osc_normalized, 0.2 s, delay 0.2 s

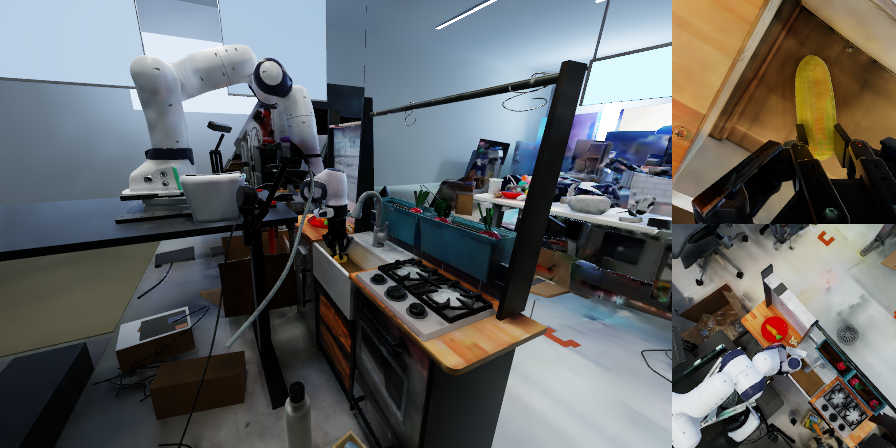R 533 -141 52, 1 -5 -100, 57 -82 5, 28. Camera 147 -1038 488, 37 88 -29, 92 -39 0

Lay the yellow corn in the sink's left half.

[-0.001, -0.006, -0.037, 0.000, 0.000, 0.000, 1.00]
